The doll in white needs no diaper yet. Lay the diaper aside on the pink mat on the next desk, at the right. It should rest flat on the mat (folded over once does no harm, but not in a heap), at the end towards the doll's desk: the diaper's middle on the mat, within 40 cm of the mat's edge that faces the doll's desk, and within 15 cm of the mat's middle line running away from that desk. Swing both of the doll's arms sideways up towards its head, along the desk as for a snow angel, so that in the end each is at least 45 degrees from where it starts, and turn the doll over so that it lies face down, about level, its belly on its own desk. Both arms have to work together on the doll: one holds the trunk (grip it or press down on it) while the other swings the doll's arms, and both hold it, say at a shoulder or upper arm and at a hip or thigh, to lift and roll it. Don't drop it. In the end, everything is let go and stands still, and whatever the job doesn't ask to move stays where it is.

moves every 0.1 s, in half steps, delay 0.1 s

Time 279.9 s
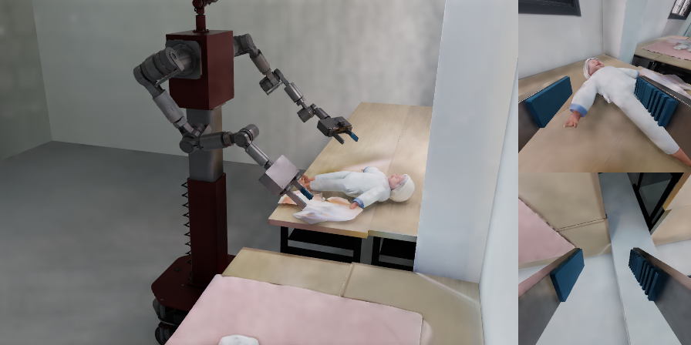C520 R542668645572564475544486589052e435633702 L607667824547532418413501451074e522603903 E500543

B516509501
B516509501
B516509501
B516509500
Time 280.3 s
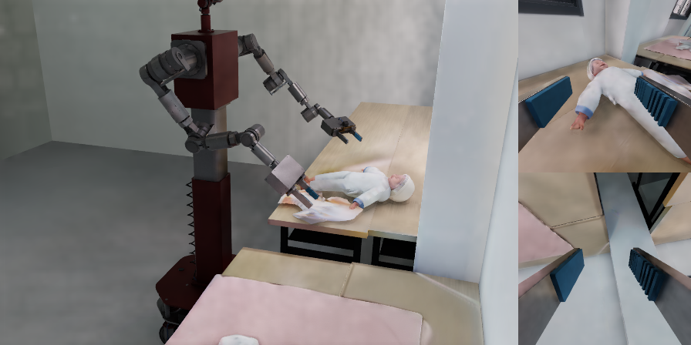C520 R547668646572564475544486589052e440633703 L612667825547532418413501451074e527603904 E500543

B512507500
B508504500
hold
hold
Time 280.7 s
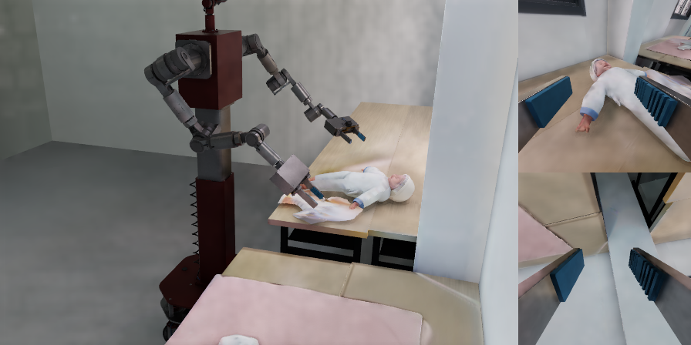C520 R550668646572564475544486589052e444633703 L615667826547532418413501451074e530603905 E500543

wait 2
R504500505e498500501
R514496521504498499500e503498501
R526494544509496497500e506498500
R536492568514494497500e508496499
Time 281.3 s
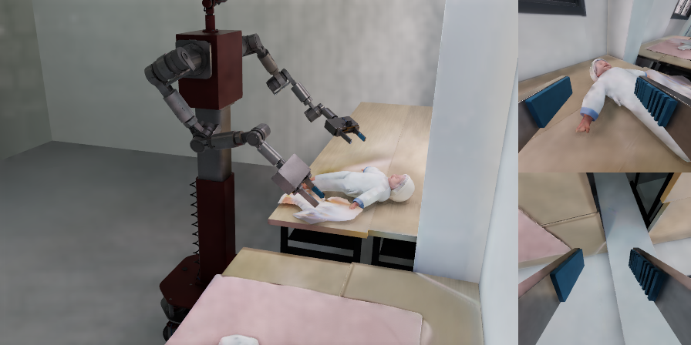C520 R553667651573564478542482589052e445632703 L615667826547532418413501451074e530603904 E500543

R544490590516490498500e515494499
R549488608519490500500e517492500
R547488623522488501500e521490499
R541492636523488505500e521488499
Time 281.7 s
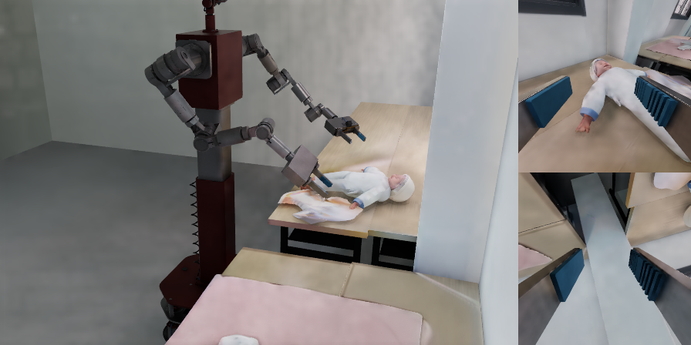C520 R563665674575566493536469588052e448631703 L615667826547532418413501451074e530603904 E500543

R533496647524488508500e523488500
R521502656523488511500e526486501
R506508655520490516500e526484501
R492516651518490521500e529482503
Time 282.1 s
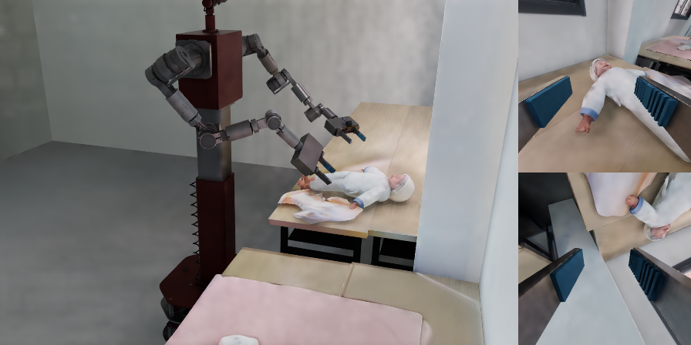C520 R567666707568572511533456584052e453628703 L615667826547532418413501451074e530603904 E500543

R479522641512492523500e527482505
R464530627509498525500e525482506
R452538612505502526500e525482506
R444544589499504528500e526480508
